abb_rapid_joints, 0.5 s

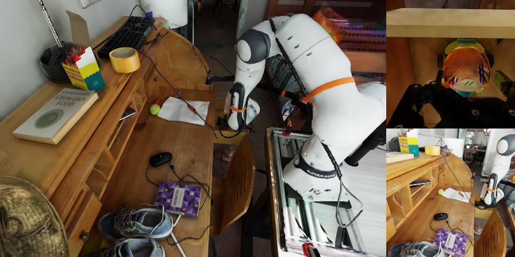R joints -44 62 -11 -121 -16 193 51, 290 -428 53, 2 -21 -98, 99 11 0, 84. Camera 327 443 925, 15 -68 -72, -98 -21 0
MoveAbsJ [-43.6,61.6,-11.2,-121.3,-15.5,193.0,51.1], vmax, fine, tool0;
g_MoveTo 83.9;

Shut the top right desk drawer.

MoveAbsJ [-28.5,50.2,-19.1,-137.1,0.3,194.9,64.5], vmax, fine, tool0;
g_MoveTo 80.0;
